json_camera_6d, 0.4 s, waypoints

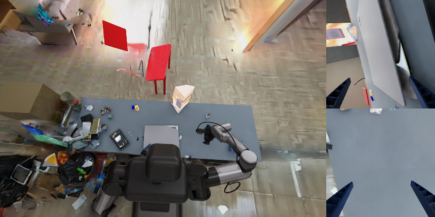R 350 236 1246, -17 35 92, 17 -91 38, 101. L -128 350 1294, 46 -53 71, -23 70 67, 101. Camera 1395, 0 -38 -92
{"right": {"position": [0.350, 0.236, 1.246], "rotation": [-0.972, -0.216, -0.093, 0.166, -0.911, 0.376], "gripper": 0.101}, "left": {"position": [-0.128, 0.350, 1.294], "rotation": [0.856, 0.477, -0.201, -0.232, 0.701, 0.675], "gripper": 0.101}}

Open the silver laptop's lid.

{"right": {"position": [0.350, 0.236, 1.246], "rotation": [-0.972, -0.216, -0.093, 0.166, -0.911, 0.377], "gripper": 0.101}, "left": {"position": [-0.129, 0.334, 1.297], "rotation": [0.858, 0.473, -0.200, -0.229, 0.702, 0.675], "gripper": 0.101}}
